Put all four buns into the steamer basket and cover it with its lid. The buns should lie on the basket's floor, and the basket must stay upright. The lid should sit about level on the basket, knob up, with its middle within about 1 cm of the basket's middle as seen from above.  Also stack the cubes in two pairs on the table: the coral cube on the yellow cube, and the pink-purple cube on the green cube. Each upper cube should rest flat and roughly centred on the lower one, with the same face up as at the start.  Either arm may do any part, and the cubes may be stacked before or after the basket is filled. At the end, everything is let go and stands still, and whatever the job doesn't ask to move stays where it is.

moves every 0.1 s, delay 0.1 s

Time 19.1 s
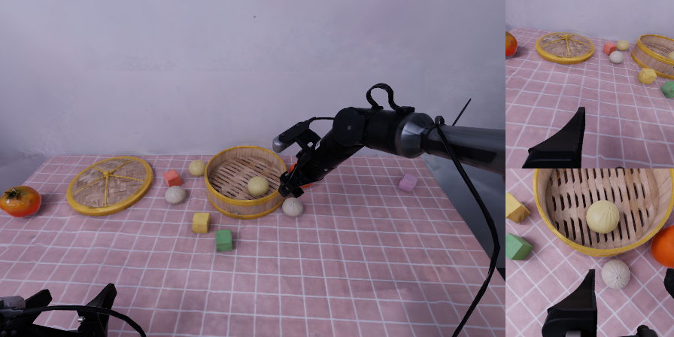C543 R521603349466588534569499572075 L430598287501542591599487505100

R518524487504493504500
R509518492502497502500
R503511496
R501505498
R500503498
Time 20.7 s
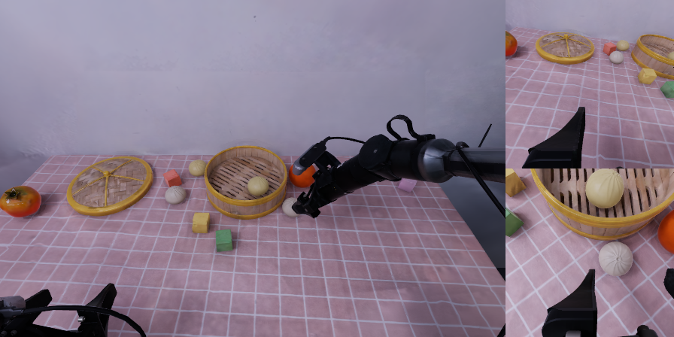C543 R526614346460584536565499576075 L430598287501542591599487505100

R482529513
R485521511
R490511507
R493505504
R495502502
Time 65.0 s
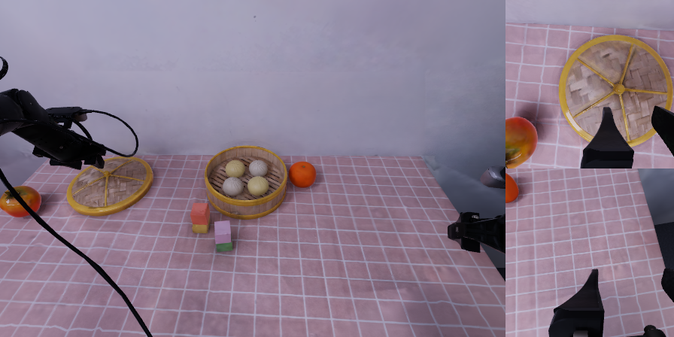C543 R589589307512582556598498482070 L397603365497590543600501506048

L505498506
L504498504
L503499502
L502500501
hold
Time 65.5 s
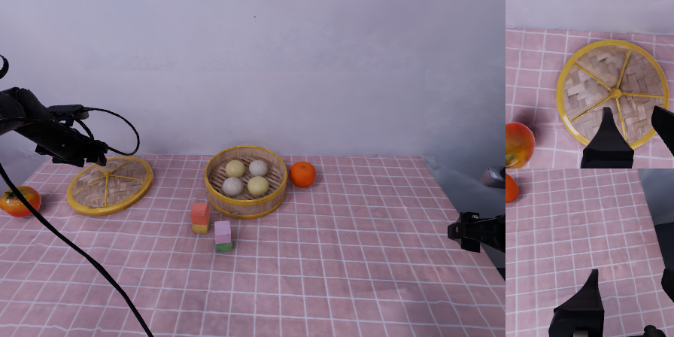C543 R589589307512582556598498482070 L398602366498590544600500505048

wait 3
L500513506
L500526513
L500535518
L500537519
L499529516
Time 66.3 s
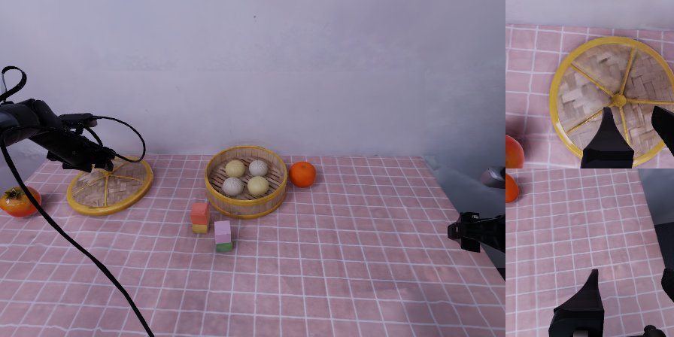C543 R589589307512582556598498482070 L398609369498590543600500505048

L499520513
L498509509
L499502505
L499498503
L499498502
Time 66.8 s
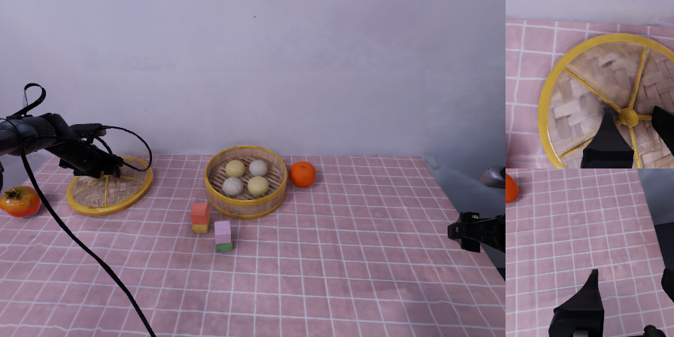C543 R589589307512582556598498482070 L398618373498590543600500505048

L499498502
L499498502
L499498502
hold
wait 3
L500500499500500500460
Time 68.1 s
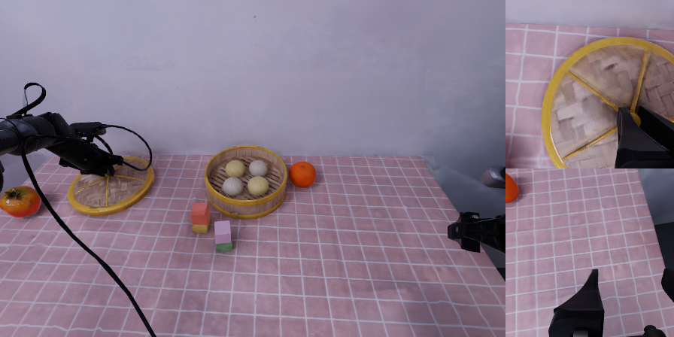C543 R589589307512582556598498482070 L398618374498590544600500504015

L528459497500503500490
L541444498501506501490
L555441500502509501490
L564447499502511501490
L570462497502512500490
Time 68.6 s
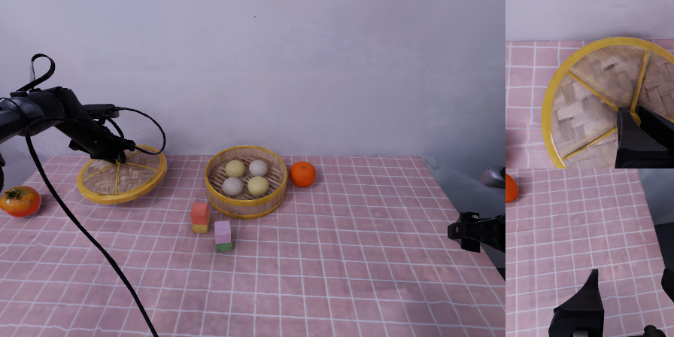C543 R589589307512582556598498482070 L410605373501591543600500498015

L573472496501512500490
L575482496501512500490
L576487497501512500490
L576490498501512500490
L576491498502511500490
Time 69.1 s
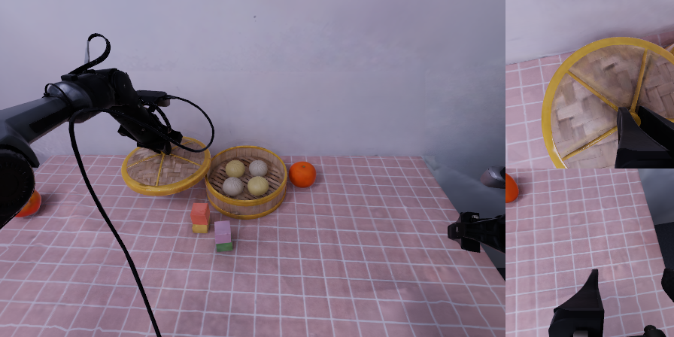C543 R589589307512582556598498482070 L442597372509590542598499479015

L575496498501511501490
L575499498500511501490
L574500498500511501490
L573501498500510500490
L559503498501507500490
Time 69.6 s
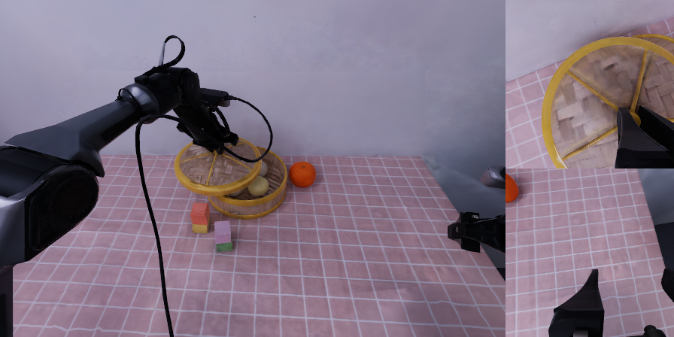C543 R589589307512582556598498482070 L478596371518590540592499460015

L546506498501503500490
L523504500
L507500502
L498497503
L496495503
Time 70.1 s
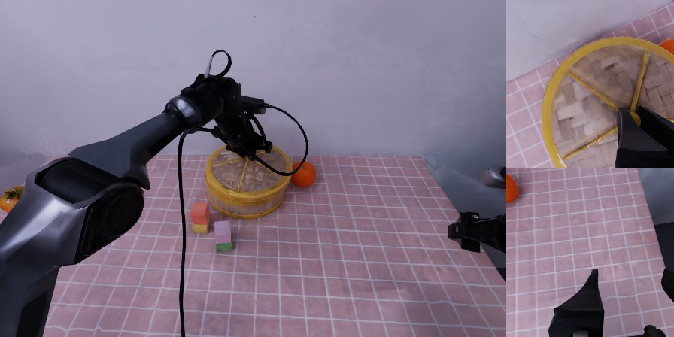C543 R589589307512582556598498482070 L494599370521590538589499455015

L495495504
L495495503
L496495503
L497497502
L498497501
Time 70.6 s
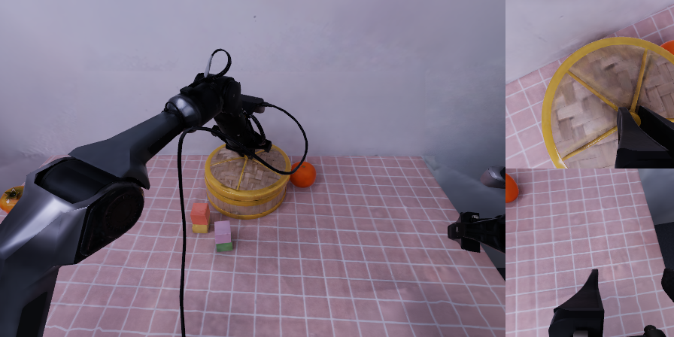C543 R589589307512582556598498482070 L494598370520590539590500456015

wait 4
L499500500
L497502501501499501490
L497504501
L498506501
L500508501
L501510501
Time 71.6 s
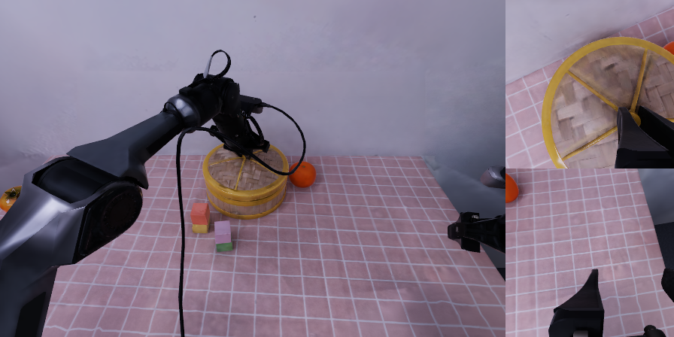C543 R589589307512582556598498482070 L493599371518590540590501457015

L501510501
L501509502
L502507502
L502507502
L501507502
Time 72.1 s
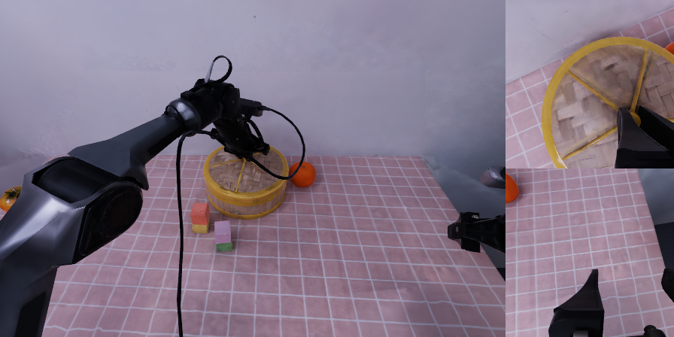C543 R589589307512582556598498482070 L493601371519590540590501457015

L501507501
L501507501
L501507501
L501507501
L501506501
L501506500
L501505500
L500505500
L500505500
L500505500
L500504500
L500504500
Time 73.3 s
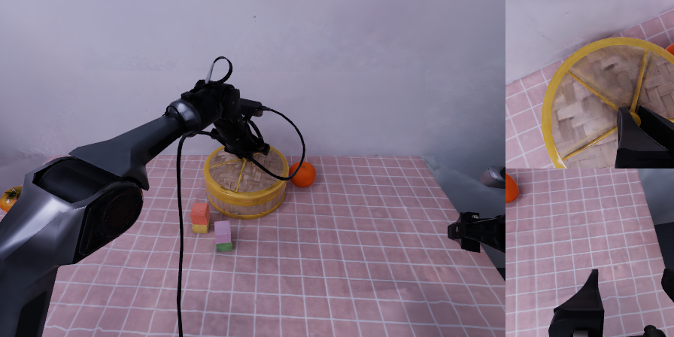C543 R589589307512582556598498482070 L493601372519589541590501457015

L500503500
L500503500
L500503500
L500503500
L500503500
L500503500
L500502500
L500502500
L500502500
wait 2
L500496500
L500490500
L500490497
L500489494
L500492494
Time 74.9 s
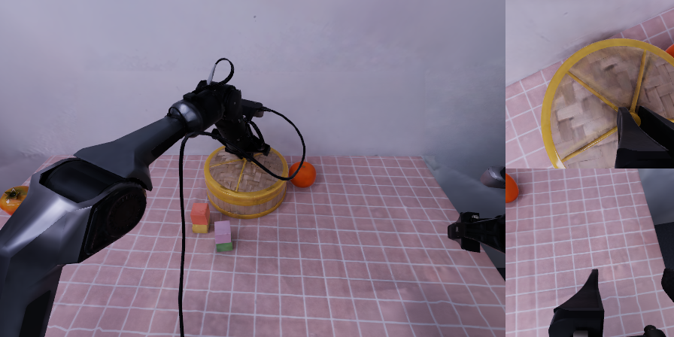C543 R589589307512582556598498482070 L493602372518589541590502456015

L499496495
L499497496
L499498496
L500499497
L500500498
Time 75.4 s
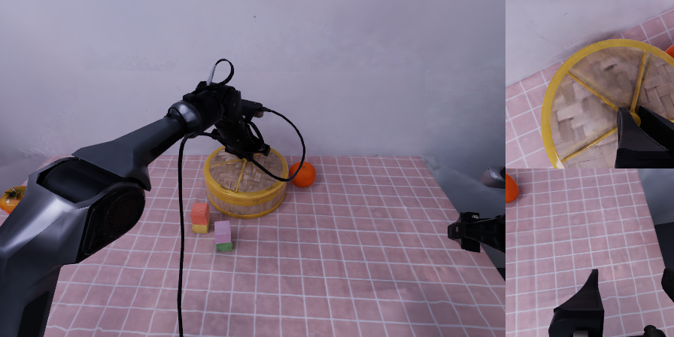C543 R589589307512582556598498482070 L493602372518589541590502457015

L500500498
L500499497
L500500497
L500500498
L499500498
L499500498
L500500498
L500500498
L500500498
L499500498
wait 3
L500494498
L500489498
L500488496
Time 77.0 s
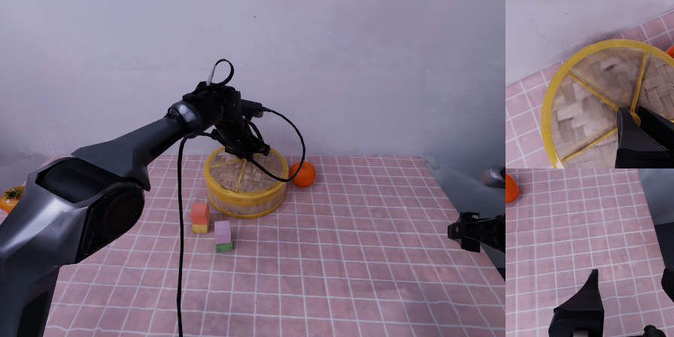C543 R589589307512582556598498482070 L493602372518589542591501458015

L501487494
L502491495
L502495496
L502497496
L503498497500503501490
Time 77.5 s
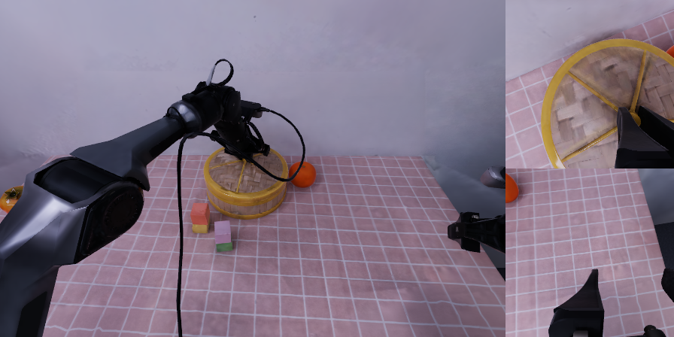C543 R589589307512582556598498482070 L493602372518589541591500459015

L503498498500503501490
L503498498500503501490
L503498498500503501490
L503498498500503501490
L503498498500503501490
L503498498500503501490
L503498498
L503498499
L503498499
L503498499
L502498499
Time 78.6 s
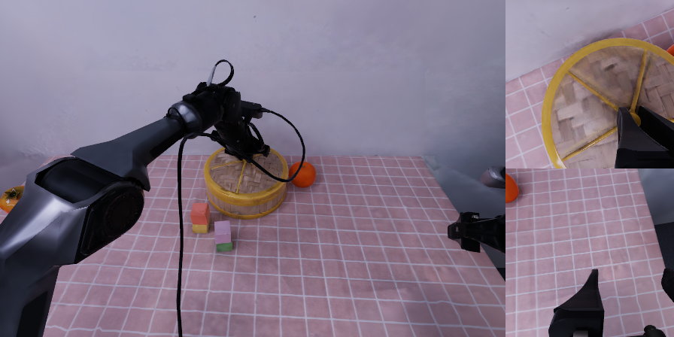C543 R589589307512582556598498482070 L493602372518589541591501458015

L502498499
L502498499
L502498500
L502498500
L502498500
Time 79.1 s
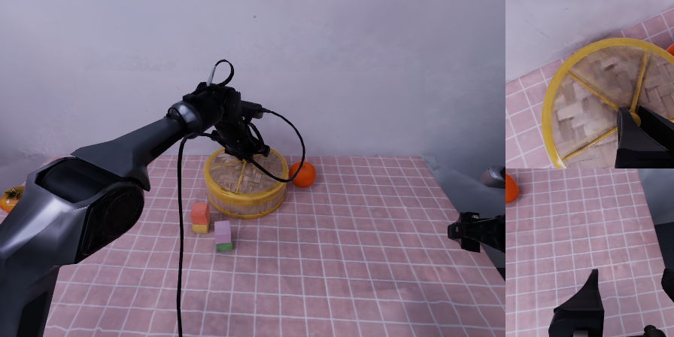C543 R589589307512582556598498482070 L493602372518589541591501457015

L502499499
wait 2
L501499500500500500526
L500499500500500500526
L494495490501500499522
L484490484503499499505
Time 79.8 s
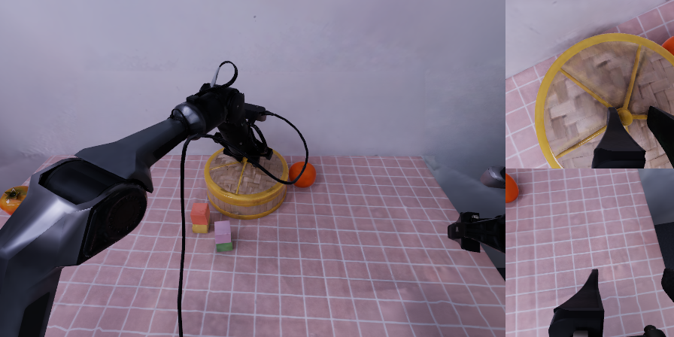C543 R589589307512582556598498482070 L494603370518590539590501456037

L473486470505498498512
L468481462508498496511
L465475454511498495519
L463472451513498494514
L461471448513497494511
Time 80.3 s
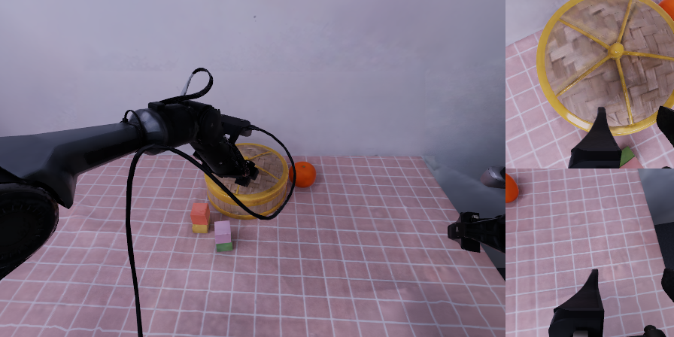C543 R589589307512582556598498482070 L485600349520590540589500455062

L461472447513498494505
L461473447512498494500
L462474447512498494500
L467478457510497495500
L472481467508497496500
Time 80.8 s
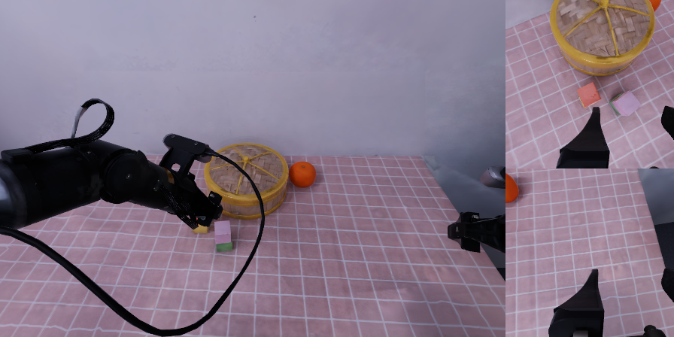C543 R589589307512582556598498482070 L472592322526583549589499454070

L481486486506497497500
L488491498504497498500
L492494504503497499500
L492496506503497500500
L492495506503497500500
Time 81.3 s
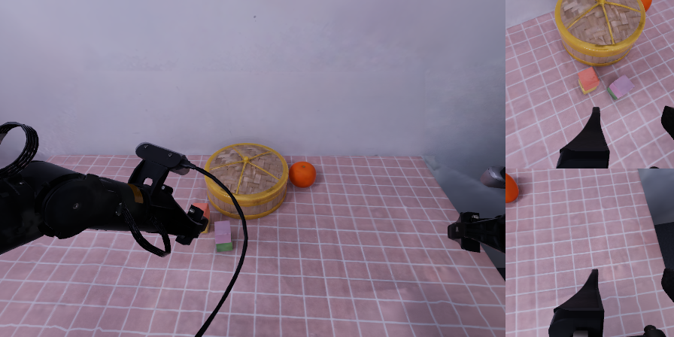C543 R589589307512582556598498482070 L468588315528581552589499454070

L492496506503497500500
L494496506503497500500
L496497504
L498497503
L499498502
hold
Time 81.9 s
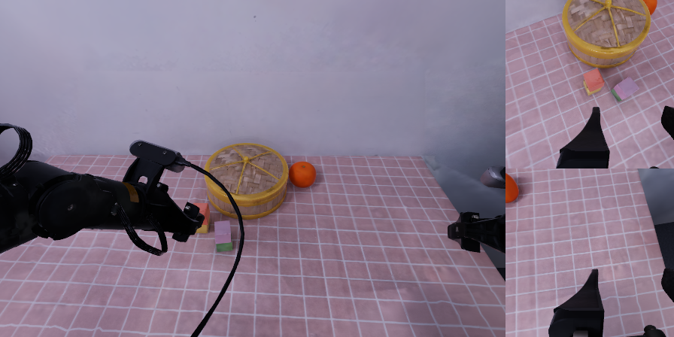C543 R589589307512582556598498482070 L466587316527579555590500456070

hold
hold
hold
hold
hold
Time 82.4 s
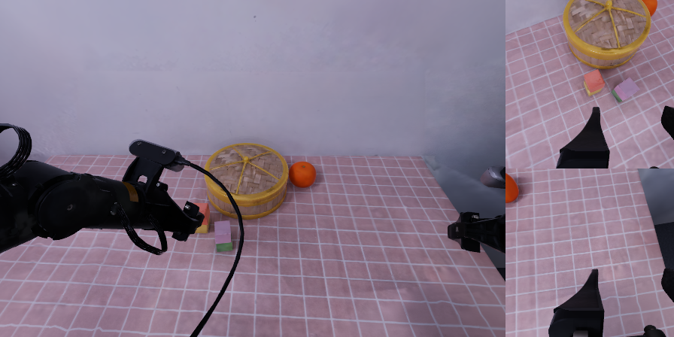C543 R589589307512582556598498482070 L466587317527579555590500456070

hold
hold
hold
hold
hold
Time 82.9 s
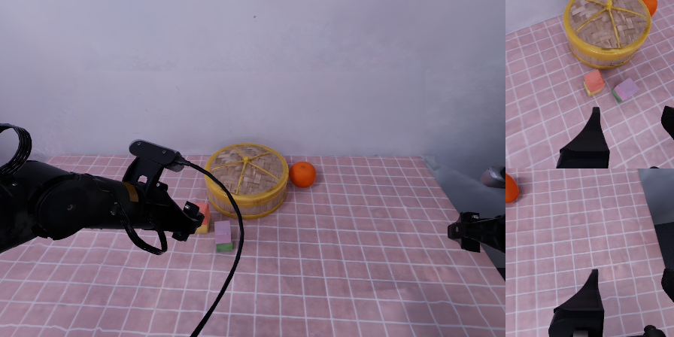C543 R589589307512582556598498482070 L466587317527579555590500456070

hold
hold
hold
hold
hold
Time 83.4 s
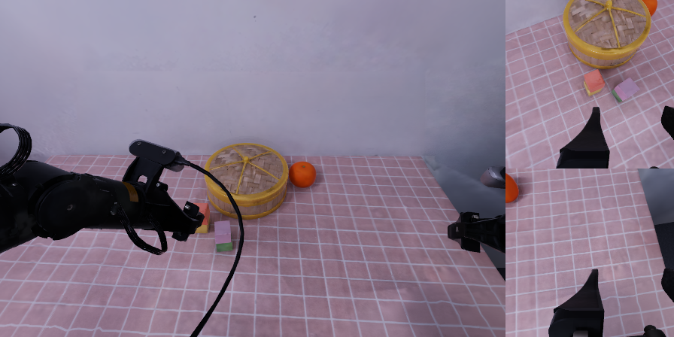C543 R589589307512582556598498482070 L466587317527579555590500456070

done
